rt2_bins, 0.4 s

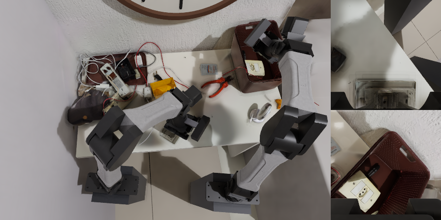R 520 -344 187, 68 5 -73, 63 -54 56, 22. L 239 6 32, -14 -21 -97, -88 48 3, 43. Camera -25 31 855, 38 2 -93, 7 -100 1

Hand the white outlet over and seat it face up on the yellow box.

0 120 127 143 128 128 128 179 128 128 125 128 128 128 110
